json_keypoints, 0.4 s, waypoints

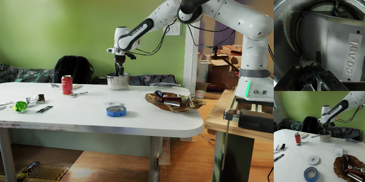R 813 13 88, 18 -10 -98, -78 60 -20, 60. Camera -30 1141 352, 51 -83 -25, -85 -52 0
{"arm": {"points": [791.5, 25.1, 205.7, 844.0, -10.8, 96.4, 782.1, 36.9, 80.2]}}

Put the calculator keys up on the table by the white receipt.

{"arm": {"points": [769.7, 35.0, 216.5, 835.5, -15.7, 122.1, 781.7, 27.0, 91.6]}}
